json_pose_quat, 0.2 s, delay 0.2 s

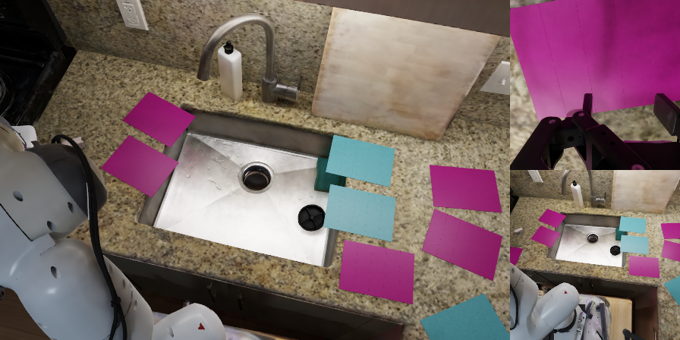R 390 461 40, -2 -2 -100, 32 95 -3, 60. Camera -3 -165 1023, 46 5 -89, 12 -99 0
{"arm": {"position": [0.390, 0.461, 0.040], "rotation": [0.008, -0.161, -0.987, 0.012], "gripper": 0.060}}

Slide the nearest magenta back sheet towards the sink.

{"arm": {"position": [0.362, 0.462, 0.039], "rotation": [0.002, -0.097, -0.995, -0.001], "gripper": 0.059}}
